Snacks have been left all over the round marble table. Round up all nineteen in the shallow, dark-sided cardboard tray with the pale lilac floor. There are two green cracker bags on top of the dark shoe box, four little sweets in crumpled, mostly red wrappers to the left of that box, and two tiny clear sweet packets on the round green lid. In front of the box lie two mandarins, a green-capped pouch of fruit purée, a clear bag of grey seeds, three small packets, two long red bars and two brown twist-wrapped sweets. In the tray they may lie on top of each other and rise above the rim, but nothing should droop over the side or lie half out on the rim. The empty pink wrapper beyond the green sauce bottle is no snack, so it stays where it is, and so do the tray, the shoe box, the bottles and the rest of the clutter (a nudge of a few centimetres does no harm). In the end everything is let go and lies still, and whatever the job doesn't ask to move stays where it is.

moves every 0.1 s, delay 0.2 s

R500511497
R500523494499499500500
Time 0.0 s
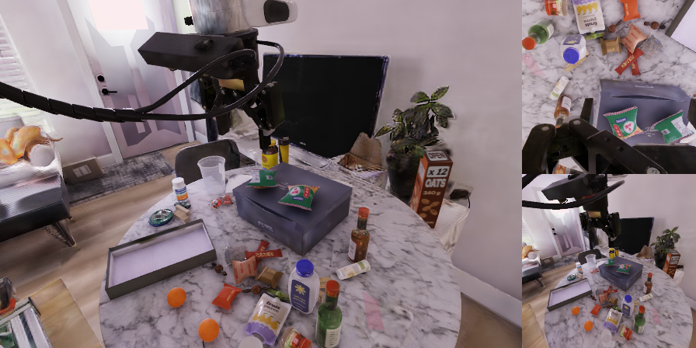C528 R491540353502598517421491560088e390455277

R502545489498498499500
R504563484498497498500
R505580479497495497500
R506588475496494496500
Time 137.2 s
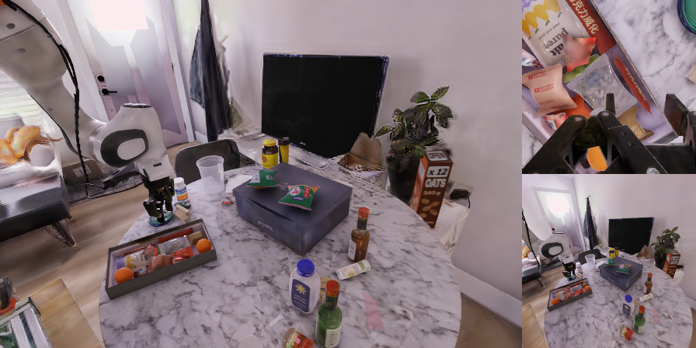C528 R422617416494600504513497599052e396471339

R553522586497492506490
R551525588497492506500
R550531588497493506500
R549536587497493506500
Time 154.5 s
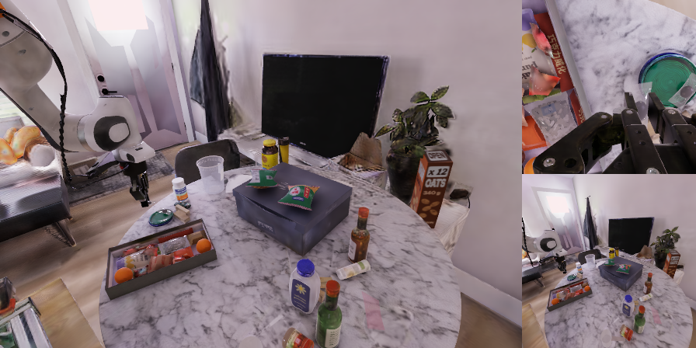C528 R397616420499600497475503597018e387471338

R518498411504480499490
R518507416505481500490
R518515422505482500490
R515529443505485500490
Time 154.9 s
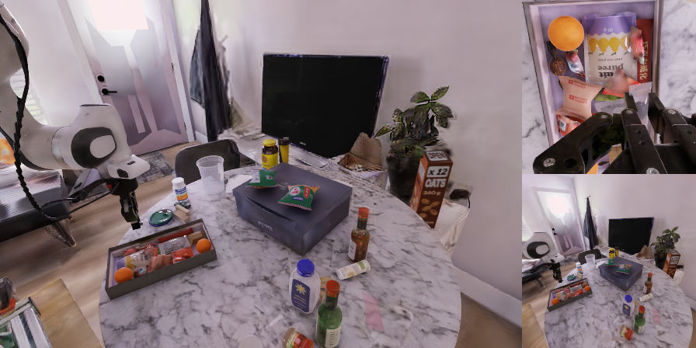C528 R401618391500600495457504590018e392462326

R511540464505489500490
R507539487505493499490
R506538503504496498490
R505532511503498498490
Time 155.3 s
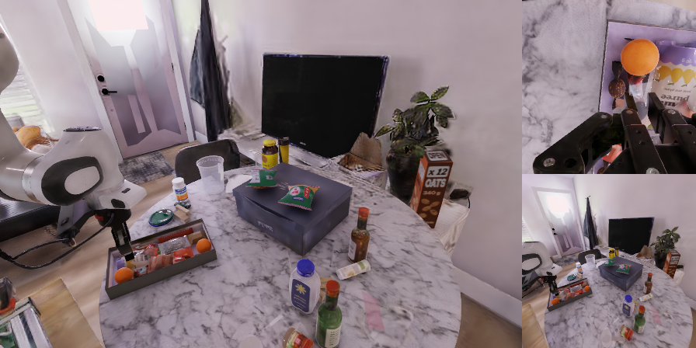C528 R404626373498600497446502584018e394462325

R504526515503499499490
R504518518503499499490
R504512519504499499490
R503508518504500499490
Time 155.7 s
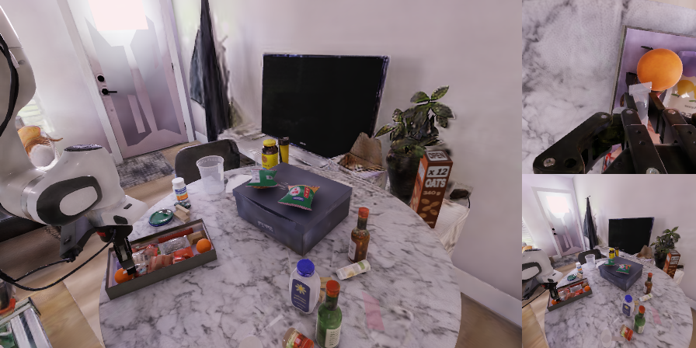C528 R404633371499600496445503583018e395466332

R502506517504500499490
R502505517504500499490
R502505517504500499490
R502505514503500500515
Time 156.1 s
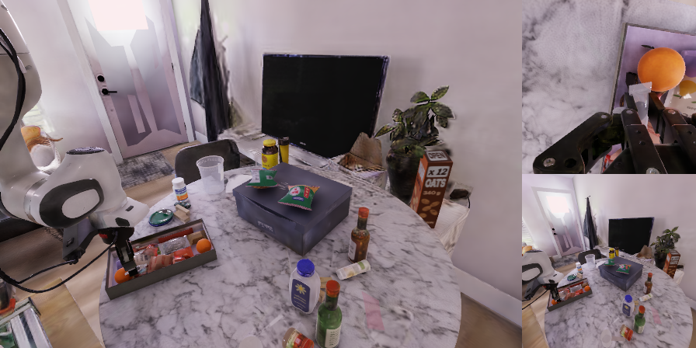C528 R405634372500600497445502583018e396467335

R502505509501500500515
R502503504500500500515
R501501501500500500507
hold
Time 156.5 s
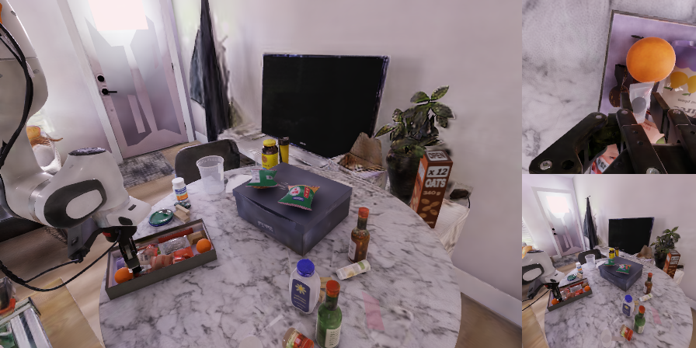C528 R405635375500600500445500583033e396469337

hold
R499498499
R499498499
R499498499
R500498499
R500498499
R500498499
R500498499
R500498499
R500498499
R500485499
R500473499
R497461519500509500500
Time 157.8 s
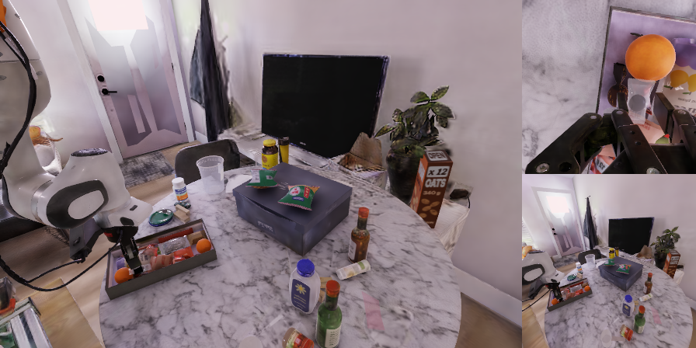C528 R405635376500600500445500583032e396468336

R491454538499518501500
R484462565499529501500
R482473584499537501500
R485488594498544500500
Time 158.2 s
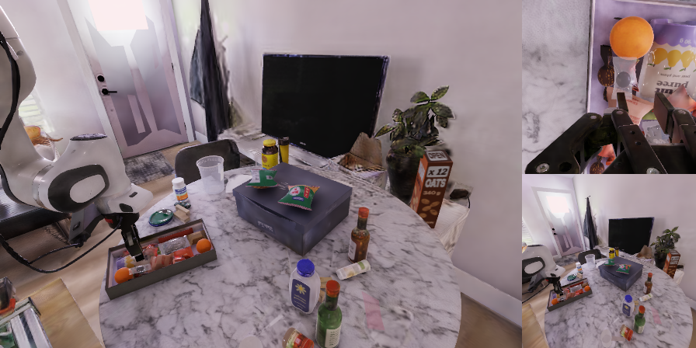C528 R405625385500600502456499590032e392465330

R490500598496548499500
R493511601495549498500
R494517603495549498500
R493523602495545497500
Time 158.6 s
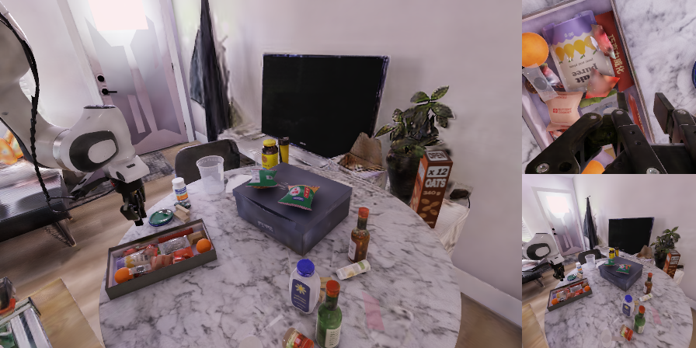C528 R400617412497600503499497600032e387468334

R493526600496541497500
R494531581496531497500
R496535562496523497500
R498530538496514497500
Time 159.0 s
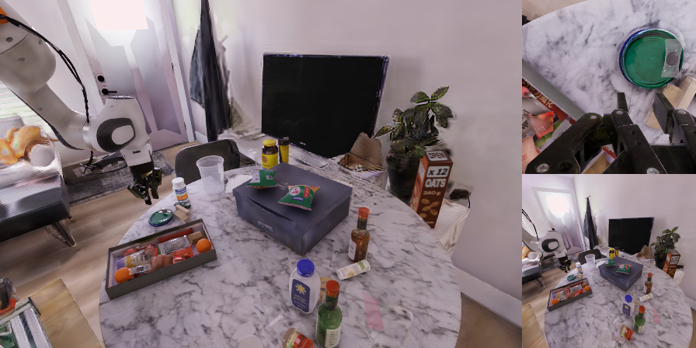C528 R398619439497600503539498592032e381479347

R500522522496508497500
R501514511497505498500
R501508506497504498500
R501505504497504498500
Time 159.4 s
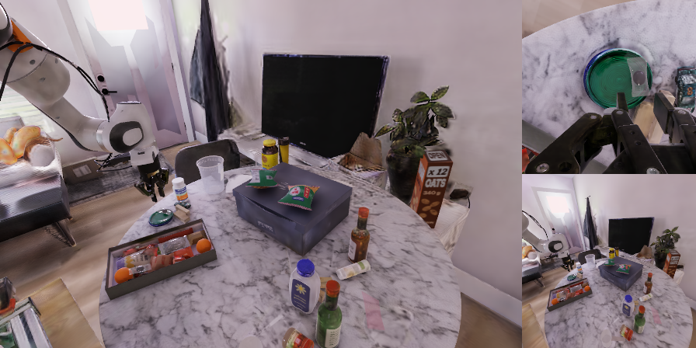C528 R397626447499600502547499588032e379488354

R501505503497503499500
R501506503498502498500
R500506501
R500505500
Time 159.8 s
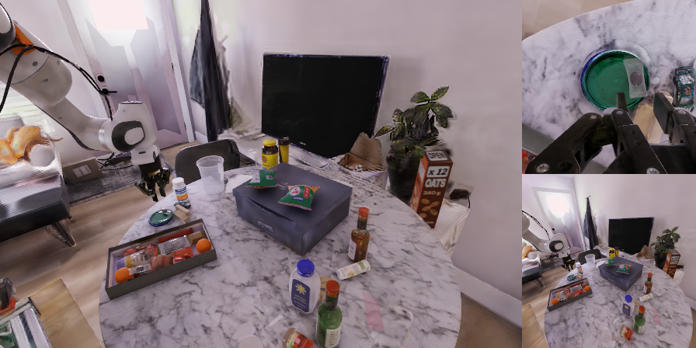C528 R397626448499600500550500587032e378490355

R500502499
hold
R501498499
R501497499
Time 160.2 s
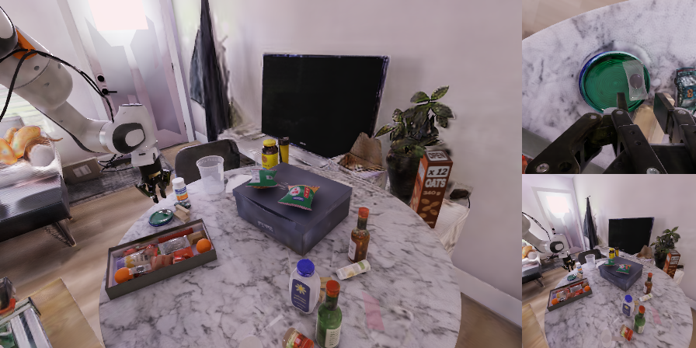C528 R397628449500600500550500586032e377492356

R501498499
R500498499
R499498499
R499498499
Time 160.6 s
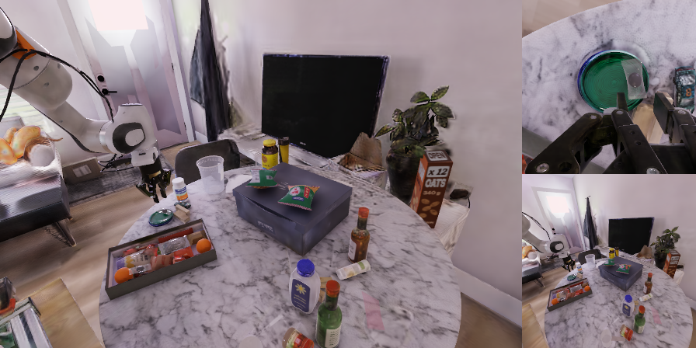C528 R397627449501600500550500587032e377492356

R499498499
R499498499
R500504503502496499500
R500511507505492498500
R500518507509487497500
R500526506512483496500
R502532502510484496500
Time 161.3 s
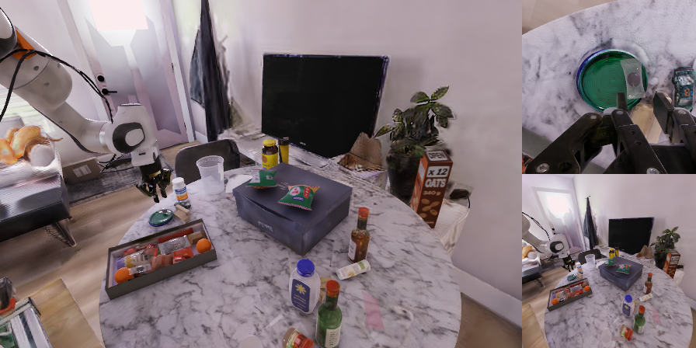C528 R397628450502600502546497589032e377492357

R503534499508487497500
R504529500506491499500
R505525501505494500500
R505519502504496500500
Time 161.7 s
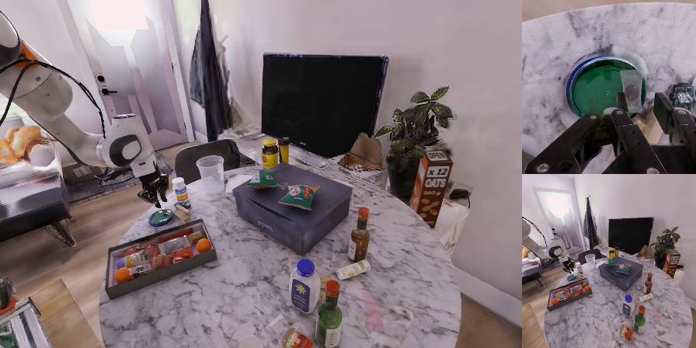C528 R396636450505599509535490593032e376495358

R504516502503497500500
R502513503503497500500
R501512504503497501500
R501510505503497501500
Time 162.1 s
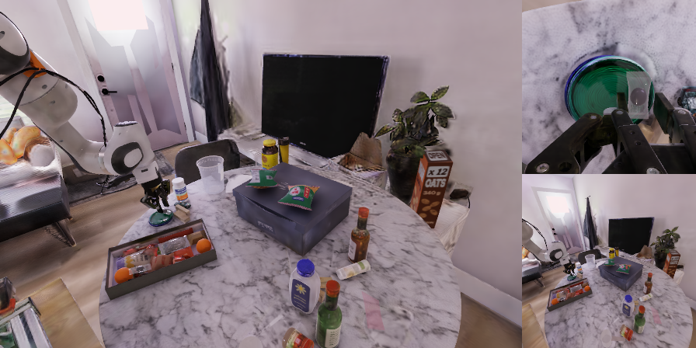C528 R397639449506599509534489593032e377497359

R502509506504497501500
R503508506504498501500
R502508506504498501500
R502508505503498501500
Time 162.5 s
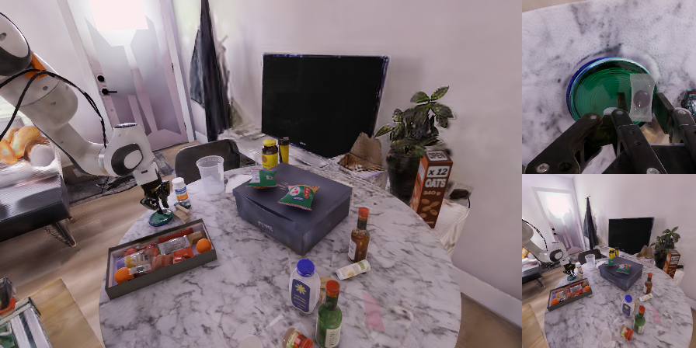C528 R397640449505599510534489594032e377498360

R502508505503498501500
R502507504502498500500
R502505503
R500502503
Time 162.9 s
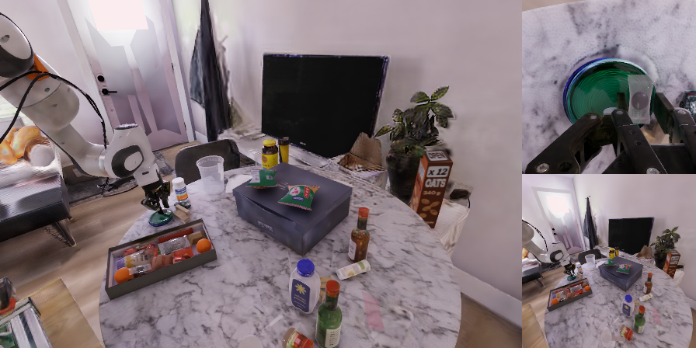C528 R398641450505599512533488594032e377498360

R499500503
R499499502
hold
hold
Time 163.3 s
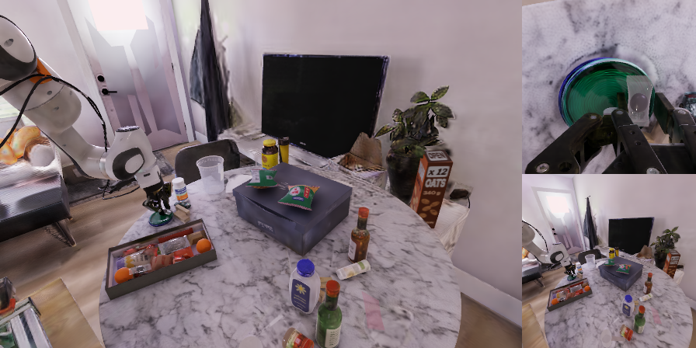C528 R398642451505599512532487594032e377499361

hold
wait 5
R500500499500500500468
R500500499500500500468
R500500499500500500471
